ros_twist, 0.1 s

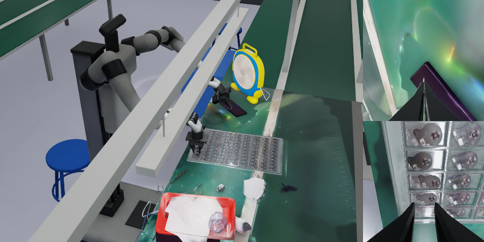R 378 41 33, 0 0 -100, 100 9 0, 25. L 442 450 75, 59 -4 -81, -80 5 -59, 1. Camera 825 -1459 1285, -27 78 -56, 94 33 0

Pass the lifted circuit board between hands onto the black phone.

right_twist: {linear: {x: 0.000, y: 0.000, z: 0.000}, angular: {x: 0.00, y: 0.00, z: 0.00}}
right_gripper: {position: 0.024}
left_twist: {linear: {x: 0.057, y: 0.107, z: -0.001}, angular: {x: 0.02, y: 0.02, z: 0.39}}
left_gripper: {position: 0.000}
